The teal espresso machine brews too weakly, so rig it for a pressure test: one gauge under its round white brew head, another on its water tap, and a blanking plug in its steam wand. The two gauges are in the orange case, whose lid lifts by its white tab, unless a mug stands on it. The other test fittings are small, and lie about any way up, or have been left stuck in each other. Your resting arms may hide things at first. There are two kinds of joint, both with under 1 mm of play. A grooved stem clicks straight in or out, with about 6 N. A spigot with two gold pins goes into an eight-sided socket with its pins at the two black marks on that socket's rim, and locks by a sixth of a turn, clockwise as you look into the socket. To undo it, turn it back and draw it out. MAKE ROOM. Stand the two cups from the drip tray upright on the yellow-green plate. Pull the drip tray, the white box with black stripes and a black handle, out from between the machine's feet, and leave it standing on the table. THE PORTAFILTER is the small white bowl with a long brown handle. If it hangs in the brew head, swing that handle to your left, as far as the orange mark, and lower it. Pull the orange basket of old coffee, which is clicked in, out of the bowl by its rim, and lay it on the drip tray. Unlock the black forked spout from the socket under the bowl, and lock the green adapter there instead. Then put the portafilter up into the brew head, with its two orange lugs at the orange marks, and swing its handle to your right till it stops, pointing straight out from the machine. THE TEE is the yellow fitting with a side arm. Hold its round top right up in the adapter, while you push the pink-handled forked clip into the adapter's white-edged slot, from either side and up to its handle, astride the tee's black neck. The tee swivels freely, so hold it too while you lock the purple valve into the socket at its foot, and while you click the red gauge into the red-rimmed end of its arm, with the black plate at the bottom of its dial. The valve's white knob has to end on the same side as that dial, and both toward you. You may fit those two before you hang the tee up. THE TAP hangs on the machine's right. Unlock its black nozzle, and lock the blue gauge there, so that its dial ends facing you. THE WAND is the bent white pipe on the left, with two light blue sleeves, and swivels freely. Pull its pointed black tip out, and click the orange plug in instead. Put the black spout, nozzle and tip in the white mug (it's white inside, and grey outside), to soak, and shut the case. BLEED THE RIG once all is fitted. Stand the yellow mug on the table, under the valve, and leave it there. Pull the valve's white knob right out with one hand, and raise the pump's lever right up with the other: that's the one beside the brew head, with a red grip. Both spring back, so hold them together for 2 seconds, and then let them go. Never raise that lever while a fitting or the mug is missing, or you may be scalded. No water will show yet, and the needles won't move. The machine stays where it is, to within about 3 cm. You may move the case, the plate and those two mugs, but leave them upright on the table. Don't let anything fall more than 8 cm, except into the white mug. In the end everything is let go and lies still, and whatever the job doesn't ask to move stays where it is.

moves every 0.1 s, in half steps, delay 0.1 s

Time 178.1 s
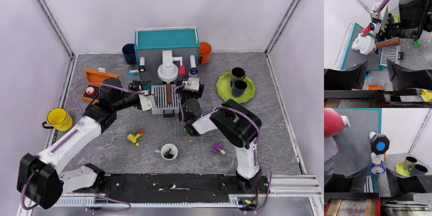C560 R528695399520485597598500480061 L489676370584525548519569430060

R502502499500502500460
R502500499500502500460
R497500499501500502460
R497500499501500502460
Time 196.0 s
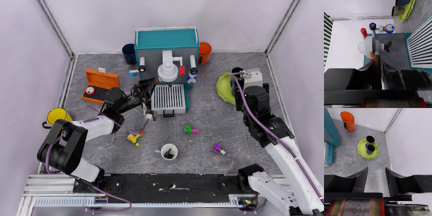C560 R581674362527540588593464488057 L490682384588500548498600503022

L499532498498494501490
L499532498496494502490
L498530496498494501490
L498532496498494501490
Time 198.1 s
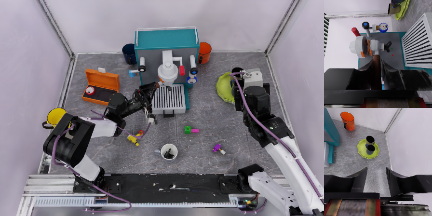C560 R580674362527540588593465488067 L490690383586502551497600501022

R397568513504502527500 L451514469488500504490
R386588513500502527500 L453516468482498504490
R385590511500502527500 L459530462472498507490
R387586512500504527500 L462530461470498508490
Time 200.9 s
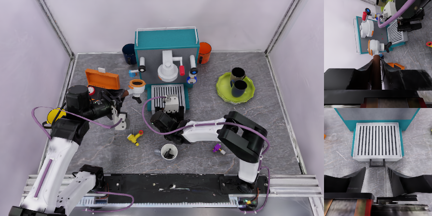C560 R502726369496550587600501504072 L462668360574537557489589456022

R505504497
R505504497
R504504498
R504504498
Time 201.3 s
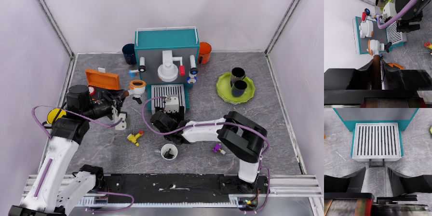C560 R503726369497549587600501503072 L462669360574538556489589455022

hold
hold
hold
R496504509500496500500
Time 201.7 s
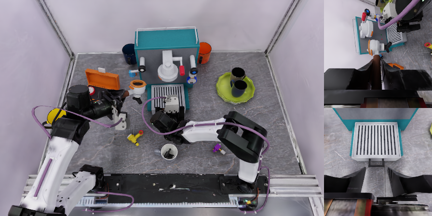C560 R503726369498550587600500503072 L463668360574538556489589455022

R492508520
R492512529
R488512535
R491510536500496504500
R490508534501496506500
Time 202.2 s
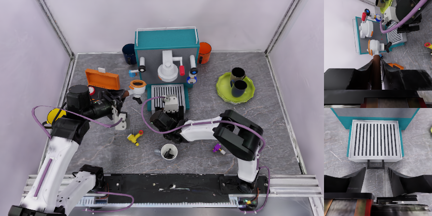C560 R504729371499550586600497502072 L463668360574538556489589455022

R487504524501494506500
R486498516501494506500
R485494510501494506500
R484492508501494506500
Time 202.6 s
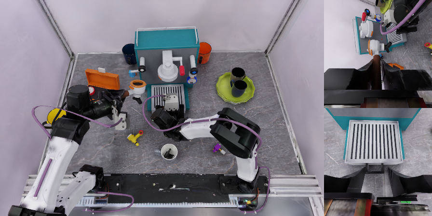C560 R504731374500550586600497502072 L463668360574538556489589455022

R486494507501494506500
R486494507501494506500
R488494508501496506500
R494496505
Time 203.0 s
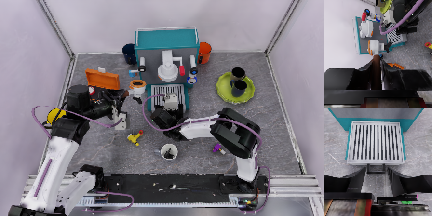C560 R503730374498550587600498503072 L463668360574538556489589455022

R497498504
hold
hold
hold
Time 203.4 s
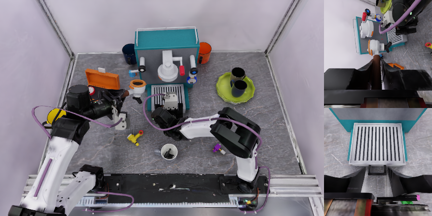C560 R502730375496550587600500504072 L463668360574537556489589455022

R502500499500500500460
R502500499500500500460
R502500499500500500460
R502500499500500500460
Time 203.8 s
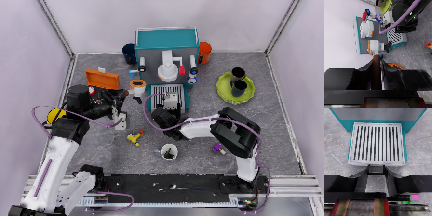C560 R502730375496550587600500504052 L463668360574537556489589455022

R502500499500500500460
R502500499500500500460
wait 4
R506502477499502498490
R511504454497504499490
R513506433
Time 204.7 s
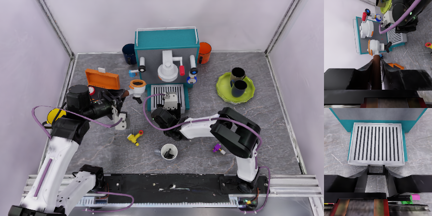C560 R502730375496550587600500504052 L463668360574537556489589455022

R518506415496506497490
R518500411496506497490
R521496416497504495490
R517478440
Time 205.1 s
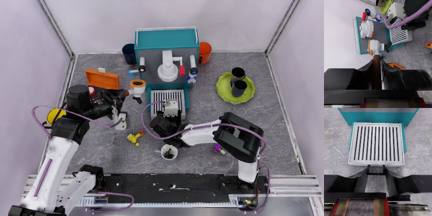C560 R502730365496550587600500505052 L463668360574537556489589455022

R513460464501502497490
R513452485
R506446495
R503456496504504503490
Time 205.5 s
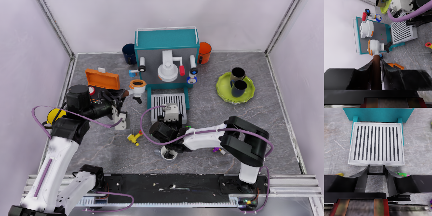C560 R503727359496551586600498506052 L463668360574537556489589455022

R499466498
R501472497504504503490
R501474497
R499474498504504503490
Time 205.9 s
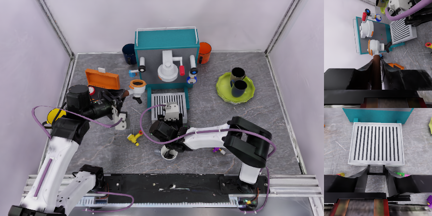C560 R504726359496552586600498506052 L463668360574537556489589455022

R497474499504504504490
R497474499504504504490
R500480500
R503488501
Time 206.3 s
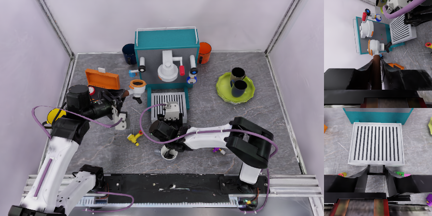C560 R503724359496552586600499505052 L463668360574537556489589455022

R504496503
R504502503
hold
hold
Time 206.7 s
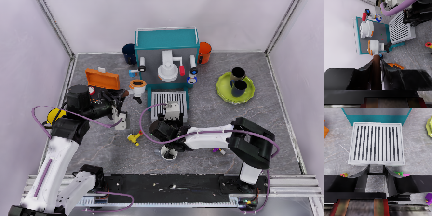C560 R503722359497550586600500504052 L463668360574537556489589455022

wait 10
R513496496499498498490
R530490492
R552480487498498496490
R572470482
R584460480498498496490
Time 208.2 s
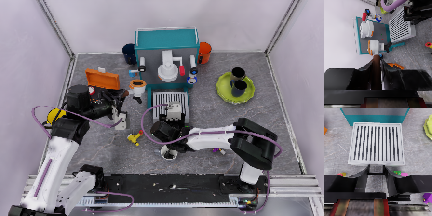C560 R506721358497550587600500504052 L463668360574537556489589455022

R594464478495496494490
R606476476493496490490
R611488471489494487490
R619496465489496487490
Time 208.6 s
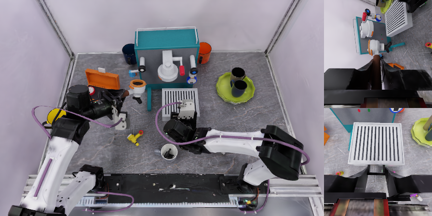C560 R518712356497547588600502503052 L463668360574537556489589455022

R624502462487498488490
R631508462487512488490
R632514461488524490490
R633524458488536490490
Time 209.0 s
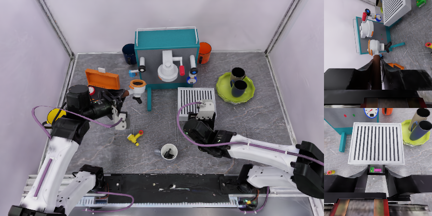C560 R533708353499547588600502500052 L463668360574537556489589455022

R643532455488546490490
R656536458490556489490
R665538458493562490490
R665546458494562492490
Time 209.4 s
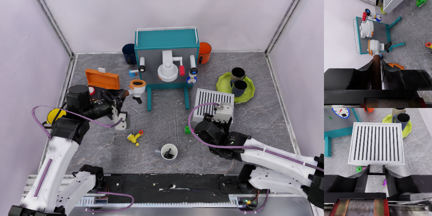C560 R551708349516549586598503479052 L463668360574537556489589455022

R662552457494560492490
R650556461494556492490
R638558462494550492490
R620560467494544492490
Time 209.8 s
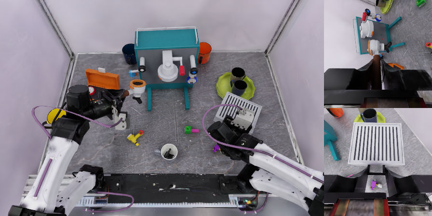C560 R573713346541550577587504452052 L463668360574537556489589455022

R607560469496540493490
R578556477498528496490
R555554484498520496490
R531554487496508496490
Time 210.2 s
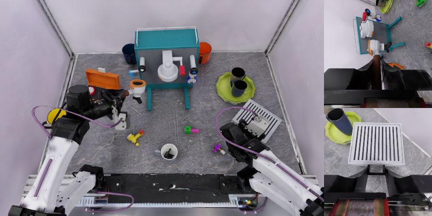C560 R588720342557549566575503433052 L463668360574537556489589455022

R517556485491504496490
R511544486491500496490
R509532487491500496490
R508520489495500498490
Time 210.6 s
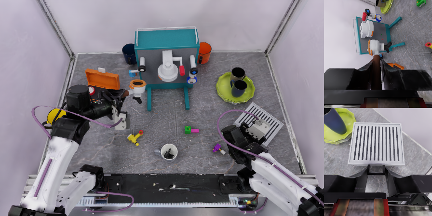C560 R591725341559549564573502432052 L463668360574537556489589455022

R508518489495500498490
R509518487492500497490
R511520486492500497490
R509518487492500497490
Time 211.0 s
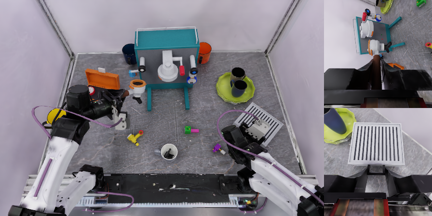C560 R591726341559548564573502432052 L463668360574537556489589455022

R504512491495500498490
R498506496
R497504499
hold
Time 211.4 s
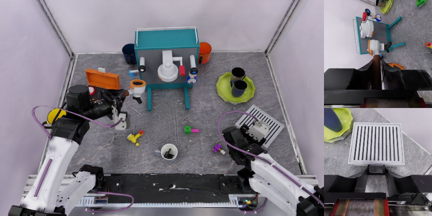C560 R592727340560549563572499431052 L463668360574537556489589455022

R497508499
R497514499
R497518499
R498520501
R496520504
R496522502
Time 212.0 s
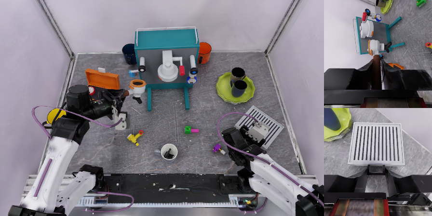C560 R592729340561549563572499431052 L463668360574537556489589455022

R497520499
R500500500500500500490
R500500500500500500490
hold
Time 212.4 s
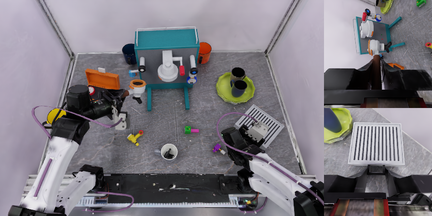C560 R593729341562547563572500430052 L463668360574537556489589455022

hold
R499502498498500501514
R499502498498500501514
R499502498498500501514
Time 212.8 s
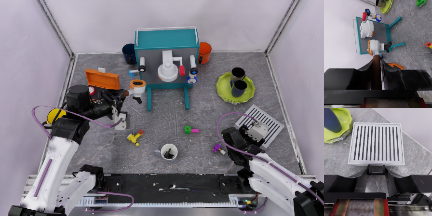C560 R593729341562547563572500430058 L463668360574537556489589455022

hold
hold
hold
hold
hold
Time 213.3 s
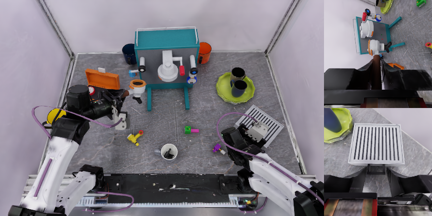C560 R592730341562547563572500430065 L463668360574537556489589455022

hold
hold
hold
hold
